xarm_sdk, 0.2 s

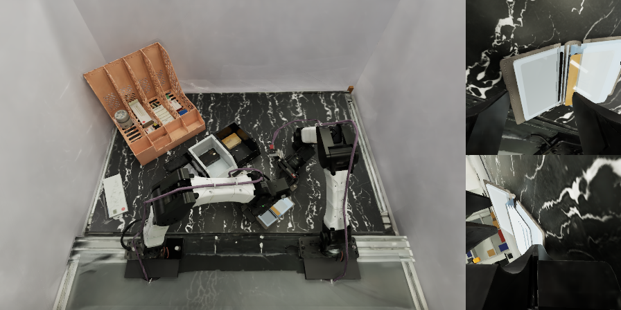R 227 -162 12, -50 71 -51, 31 -40 -86, 0. L 131 -77 45, 27 1 -96, 62 -77 17, 71. Camera -182 10 962, 51 1 -86, 0 -100 -2
right.set_servo_cartesian([226.5, -162.2, 12.5, -120.4, -1.2, 35.9])
right.set_gripper_position(0)
left.set_servo_cartesian([131.1, -76.5, 45.5, 170.0, -12.3, 40.8])
left.set_gripper_position(661)

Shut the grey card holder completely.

right.set_servo_cartesian([228.6, -163.3, 7.6, -121.4, -2.6, 36.4])
left.set_servo_cartesian([129.5, -76.4, 51.2, 160.4, -11.6, 42.7])
left.set_gripper_position(651)
